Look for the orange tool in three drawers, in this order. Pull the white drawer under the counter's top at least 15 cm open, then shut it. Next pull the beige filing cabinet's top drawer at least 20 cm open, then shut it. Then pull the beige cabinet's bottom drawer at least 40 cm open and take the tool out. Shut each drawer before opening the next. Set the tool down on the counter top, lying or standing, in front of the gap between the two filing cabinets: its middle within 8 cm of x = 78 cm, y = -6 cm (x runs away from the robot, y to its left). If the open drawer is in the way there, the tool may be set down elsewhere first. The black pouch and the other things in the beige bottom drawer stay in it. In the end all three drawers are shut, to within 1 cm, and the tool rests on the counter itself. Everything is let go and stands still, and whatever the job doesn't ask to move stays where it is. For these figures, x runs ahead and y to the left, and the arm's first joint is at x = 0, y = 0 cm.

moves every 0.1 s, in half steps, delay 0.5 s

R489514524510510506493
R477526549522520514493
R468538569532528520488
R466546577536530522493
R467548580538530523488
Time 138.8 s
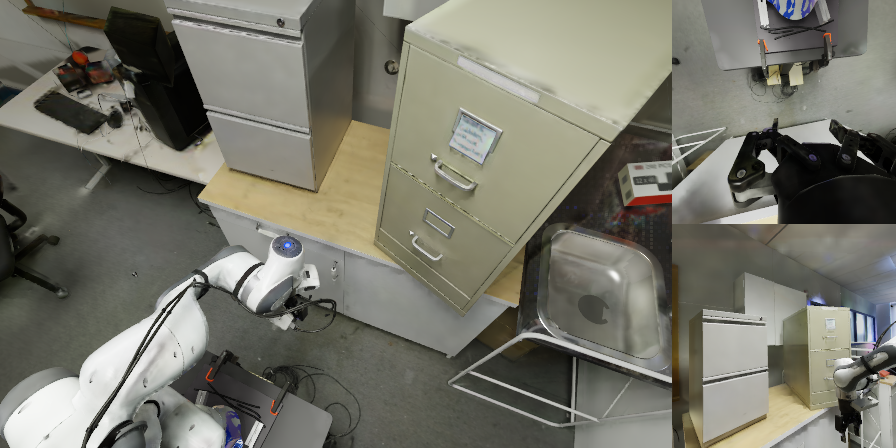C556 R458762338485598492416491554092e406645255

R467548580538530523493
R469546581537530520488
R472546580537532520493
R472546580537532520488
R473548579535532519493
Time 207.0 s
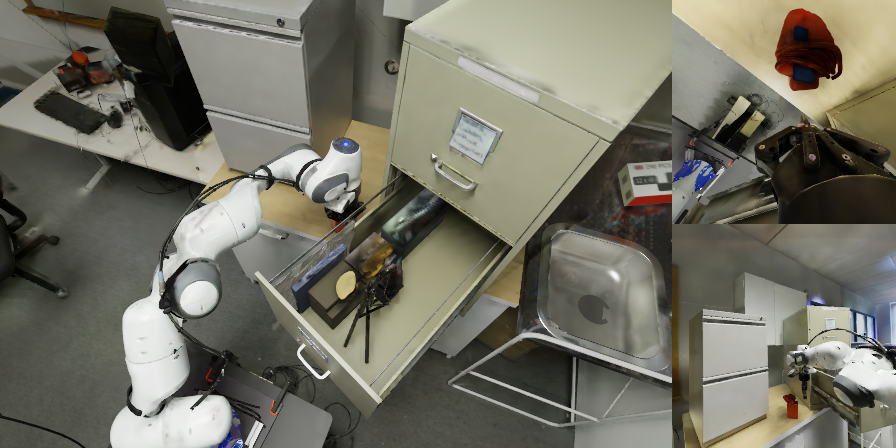C556 R505749411500600498597500526000e420675327

R505502503
R502500501e503502502
R496496495499498502500e503496495
R483488489500494504500e501484487
R467480477500490509500e498468471
R444468465499484513500e496448454
R419458453498478520500e494430433
R397450443501472523500e491416413
R379444433502466526500e490406394
R363440422501458528500e491402376
R348438411501452528500e493402359
R339434402502444526500e494404341
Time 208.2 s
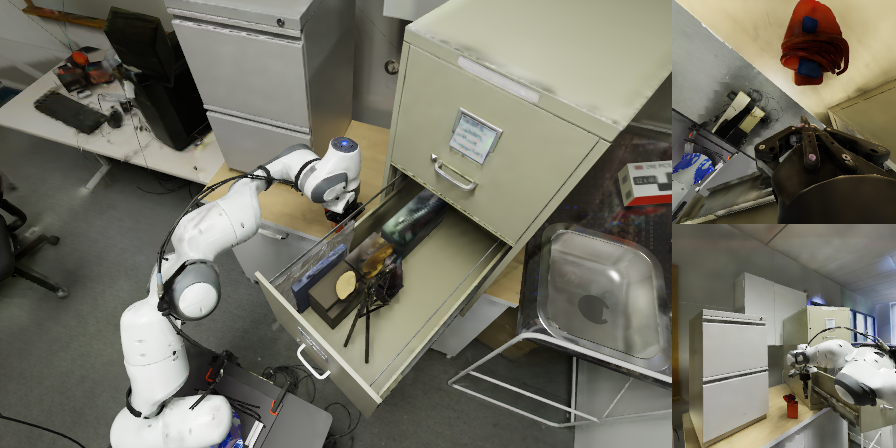C556 R504748407500600495595502531000e419672325

R334432392502436522500e498412325
R332432382502430517500e504422308
R336432370502424513500e509436294
R347432360503420506500e513452283
R365434352505418498500e519470275
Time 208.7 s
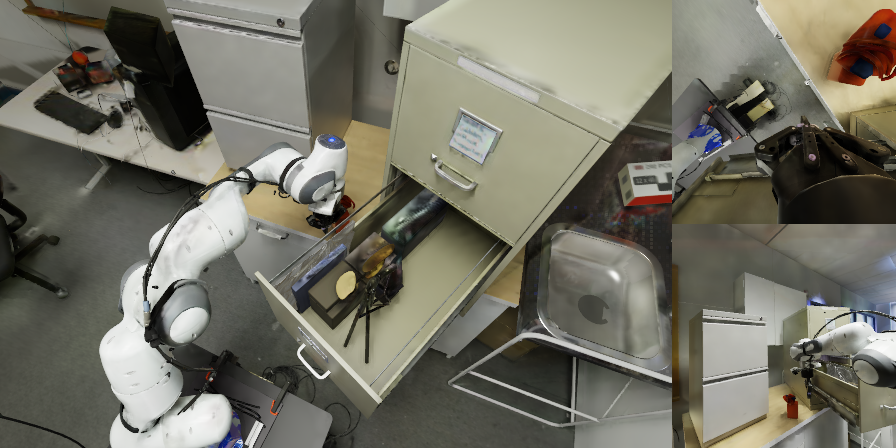C556 R486738396490599490584514552000e418659309

R381440347508416490500e525490269
R399446348510416483500e530512268
R420452351512416475500e534534270
R443456356512420466500e539556277
R462460362513424459500e541576285
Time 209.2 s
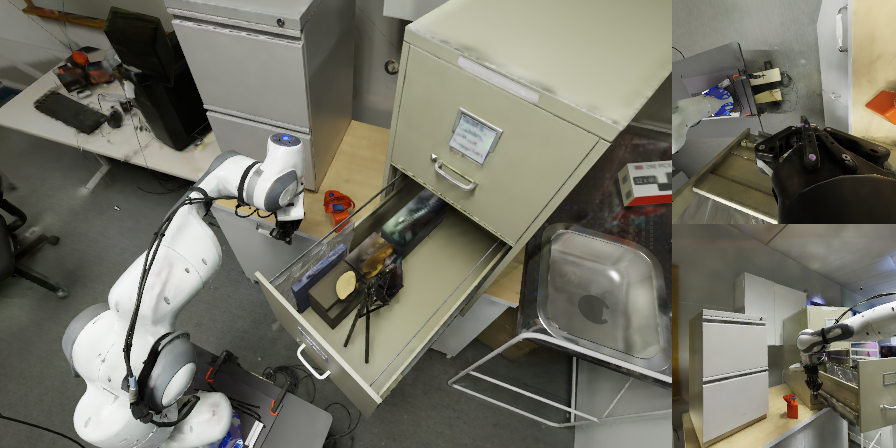C556 R460725376491598482552520583000e418647280

R481464373516430454500e543594298
R497468386518436451500e544608314
R509470397517442448500e544620330
R517470407518450446500e543628348
R523470417518458446500e540632367
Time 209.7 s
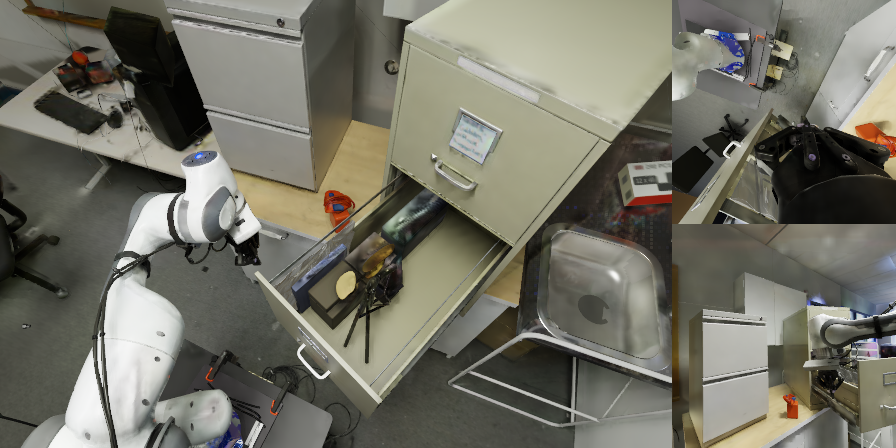C556 R445712352517598487506513599000e421649244

R527470426517466448500e536632385
R530472434515472451500e533626404
R529474443514478458500e527618421
R526478453512484461500e525606438
R522482460510488469500e520592452
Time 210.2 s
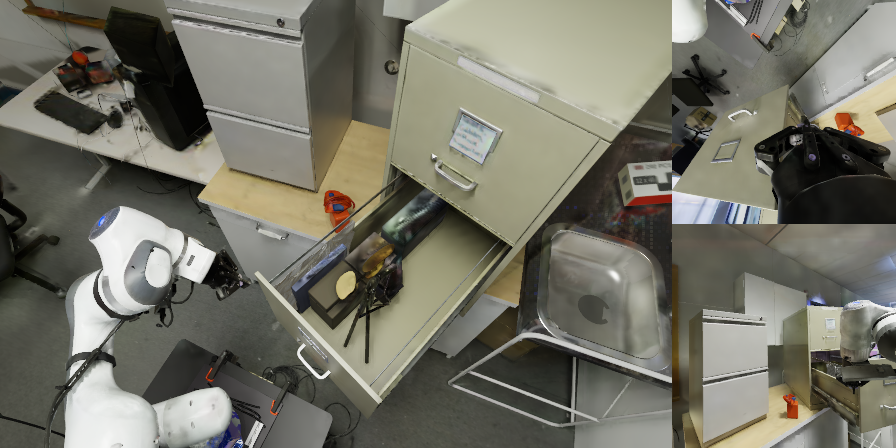C556 R446703334550586508472508596000e427666215

R516488468507490474500e518574464
R510494478505492482500e514554476
R505498487501494489500e510534487
R502502492498496495500
R500502496
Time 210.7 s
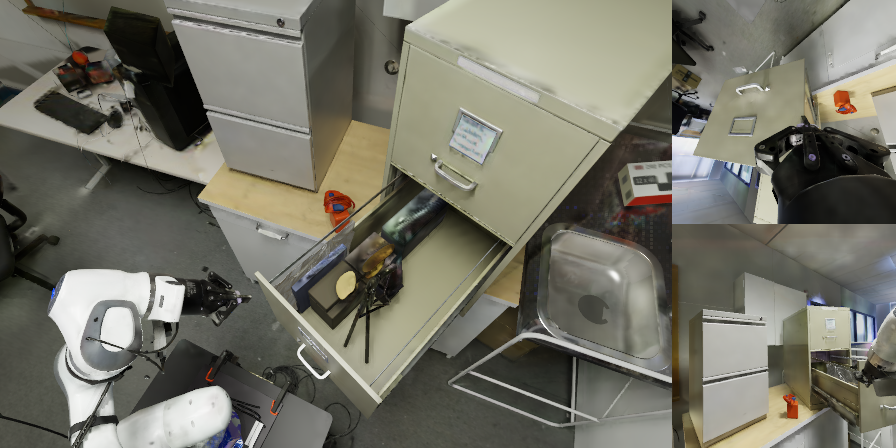C556 R452696324571566524462508592000e432684199

hold
hold
hold
hold
hold
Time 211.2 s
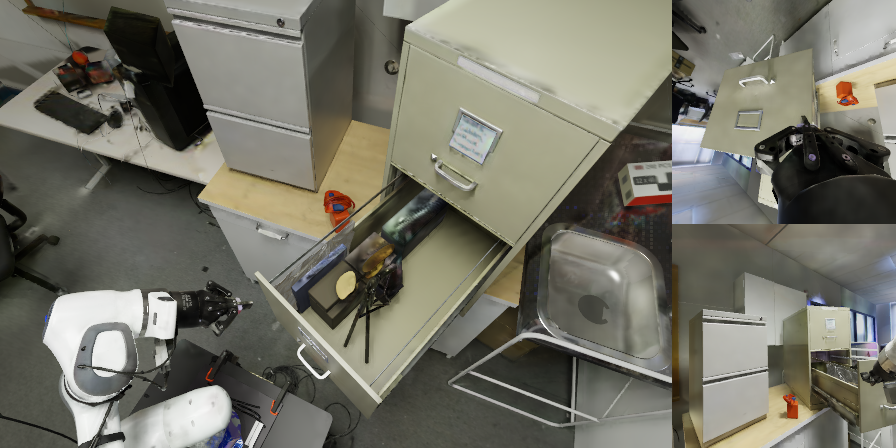C556 R454694321576559528460508591000e433693195

hold
R521502479
R541504459
R551506469
R556510485
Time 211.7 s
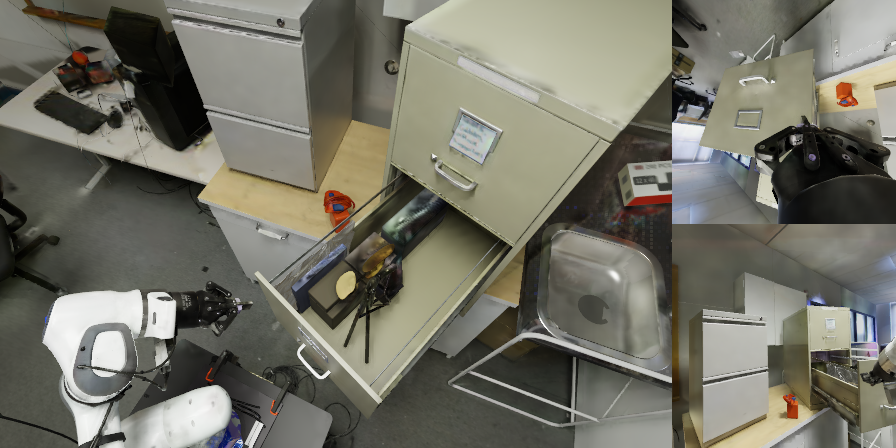C556 R454694320576559528459510591000e434694195

R548512504
R539510517
R528508524
R521504528
R518502533
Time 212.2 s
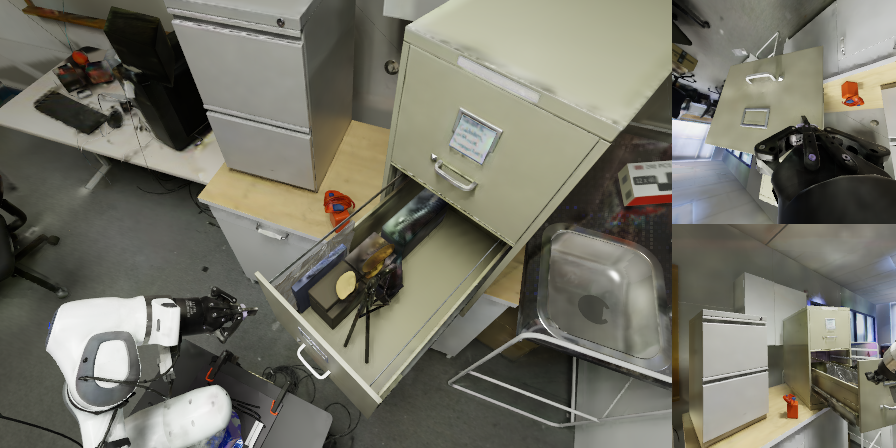C556 R458694316577557527460511591000e435698193

R519502536
R522502542
R528502548
R536500554
R548500566
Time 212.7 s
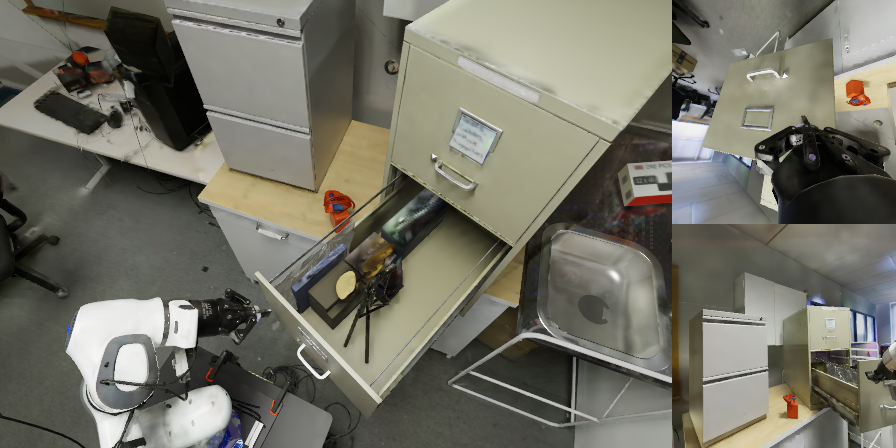C556 R465695316577558527460511591000e437701193

R561500580
R570500589
R576500597
R581500602
R566500587
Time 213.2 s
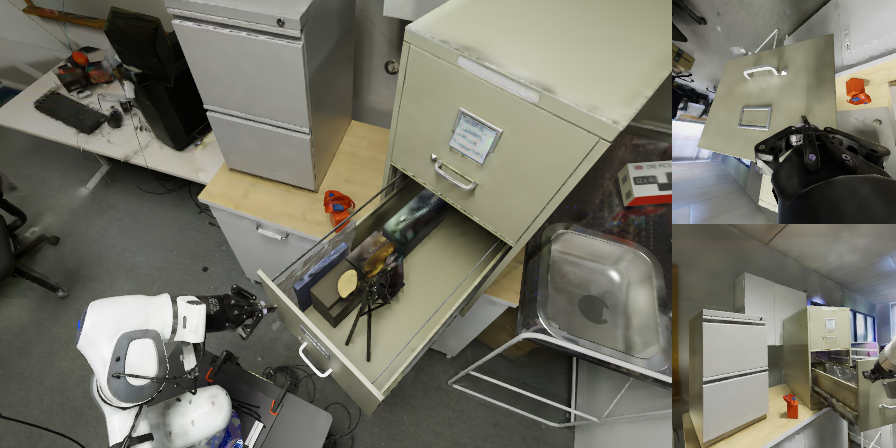C556 R468695319577557528459511591000e438700194

R568500588503502504500
R570500592
R560500581
R566500587
R572500593
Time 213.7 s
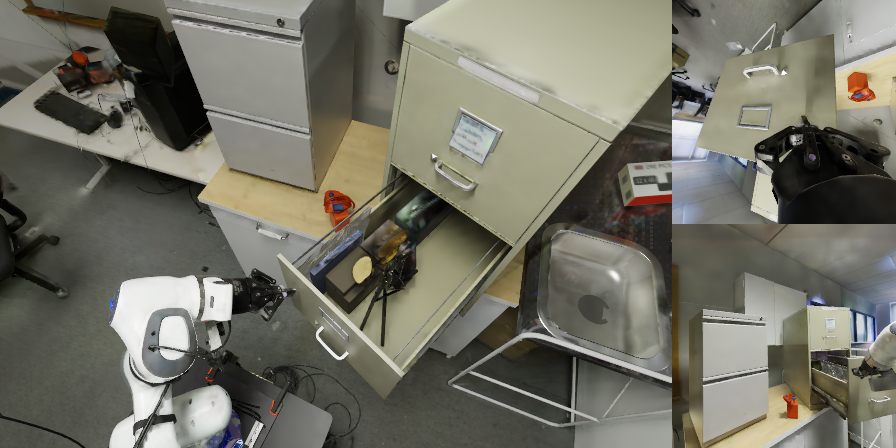C556 R479695329577557529458511590000e440693198

R562500582
R569500591503500502500
R575500596
R564500586
R570500592506502501500
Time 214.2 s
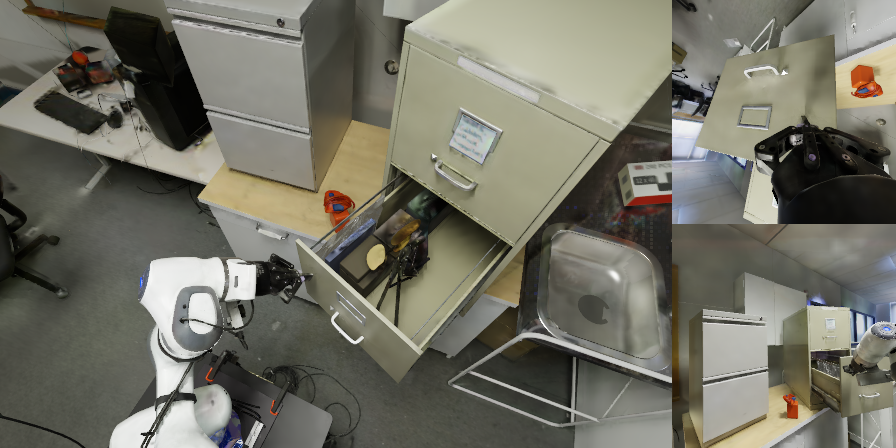C556 R488695339577558528458512590000e442684204

R575500596506502501500
R563500585506500501500
R569500591
R575500596
R565498584
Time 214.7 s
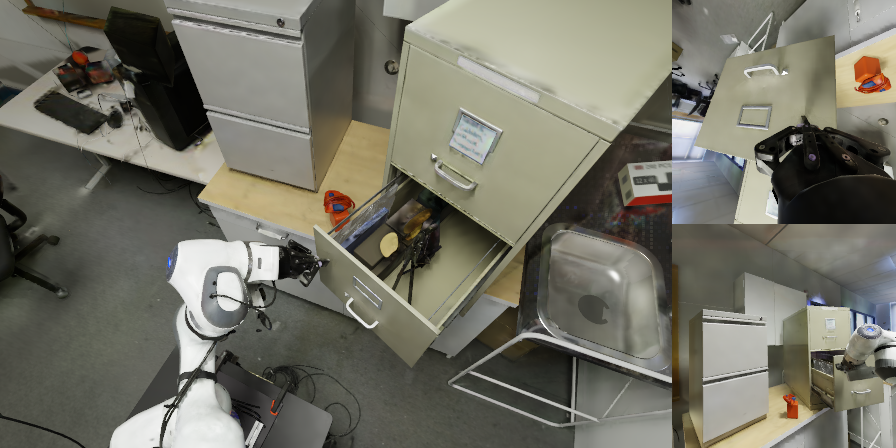C556 R497695348576558528457512590000e446678212

R571498590
R577496593
R566496582505502498500
R573494586505502498500
R579494592506500497500
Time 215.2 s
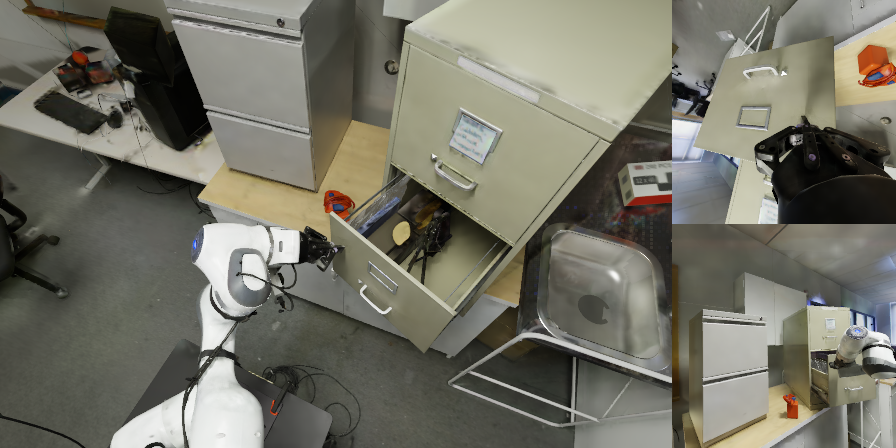C556 R507696357576558529457512590000e449672220

R570492580506500497500
R576490586506500497500
R581490588506500497500
R570488575505500496500
R577486579505500496500
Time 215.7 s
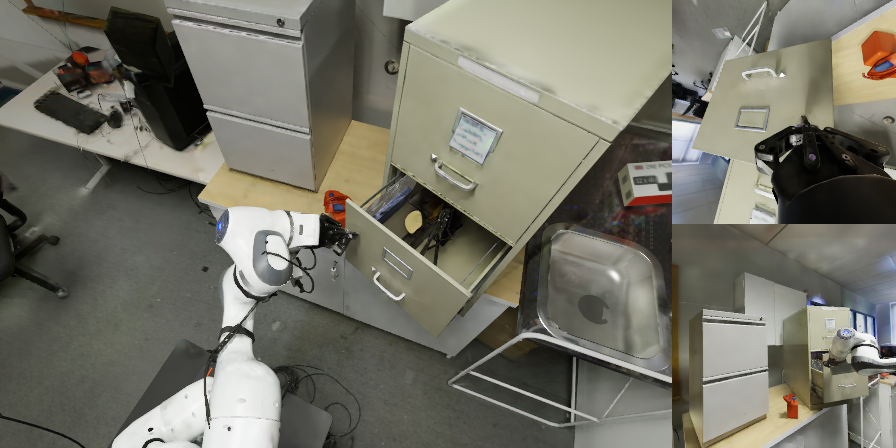C556 R516696367575559529457512590000e452668230

R582482582505500496500
R573480570505500496500
R579480576506500494500
R583478578506500494500
R572478568506498494500
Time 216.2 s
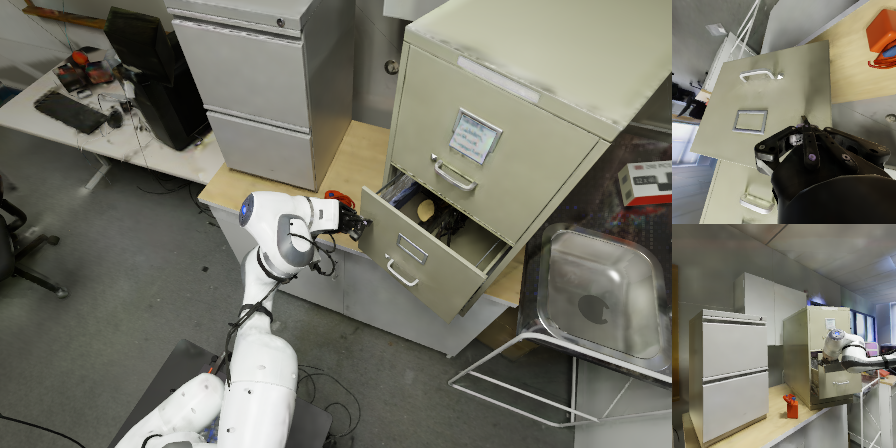C556 R525698378575559529457510590000e455665241

R570476564506498494500
R569474561506498494500
R567474560506498494500
R567474560507498492500
R563474555507498492500
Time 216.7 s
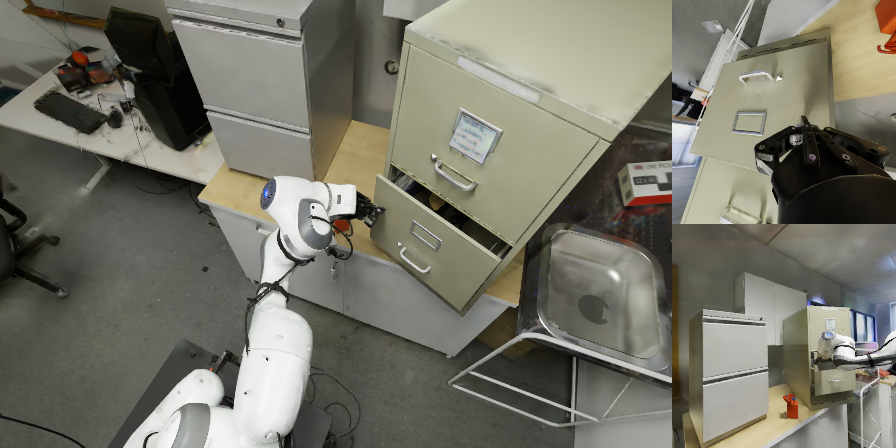C556 R535698388575560529457511590000e458664252

R560474554507498495500
R549474543509496496500
R549474543511494497500
R542474535512494495500
R536474529514494496500
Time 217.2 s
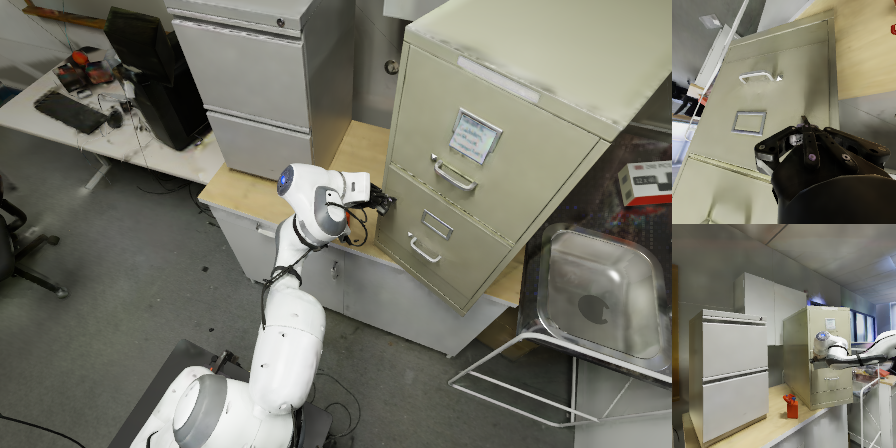C556 R542699396575559528457512590000e462665261

R530474524514494496500
R528474520514494496500
R524474515514494496500
R518474512514494496500
R514474508514494496500
